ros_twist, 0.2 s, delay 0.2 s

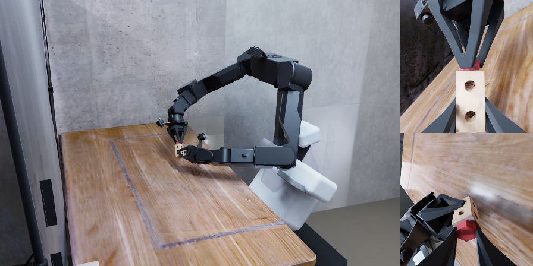R 484 13 113, 11 69 -71, 30 -71 -64, 24. L 489 56 76, 62 -78 -7, -66 -47 -58, 29. Camera 978 1694 798, -31 -89 -34, -94 33 0

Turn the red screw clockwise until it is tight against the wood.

right_twist: {linear: {x: 0.003, y: -0.002, z: -0.003}, angular: {x: -0.02, y: 0.00, z: -0.01}}
right_gripper: {position: 0.050}
left_twist: {linear: {x: -0.001, y: -0.005, z: 0.003}, angular: {x: 0.00, y: 0.00, z: 0.00}}
left_gripper: {position: 0.000}
